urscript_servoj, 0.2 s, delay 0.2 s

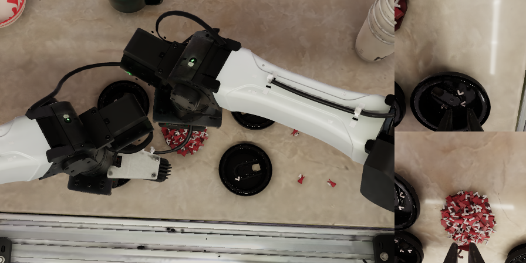R joints 61 131 114 -66 -2 65, 224 16 61, 2 11 -99, -7 -99 -11, 13. L joints -60 96 59 -48 0 38, 148 141 38, 3 -6 -100, -99 15 -4, 18. Camera 1 6 860, 24 -2 -97, -1 -100 1
servoj([1.0609, 2.2847, 1.9833, -1.1598, -0.0354, 1.1364]) # right
rq_move(219) # right
servoj([-1.0515, 1.6817, 1.0246, -0.8401, -0.0034, 0.6702]) # left
rq_move(207) # left

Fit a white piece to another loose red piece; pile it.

servoj([1.0670, 2.3480, 2.0043, -1.2230, 0.0018, 1.1531]) # right
rq_move(228) # right
servoj([-1.0505, 1.6850, 1.0296, -0.8369, -0.0029, 0.6673]) # left
rq_move(206) # left
